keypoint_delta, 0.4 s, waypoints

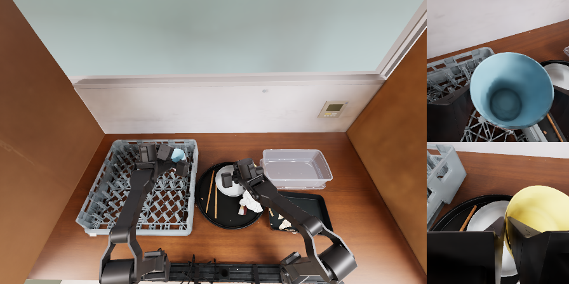R 93 742 436, -22 65 73, 97 6 24, 2. L -183 663 465, 34 58 74, 91 -1 -42, 73. Camera 899, -2 77 64, 100 3 0

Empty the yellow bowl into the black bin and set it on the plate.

R442547504508514489496504494 L500500500494500503506500497
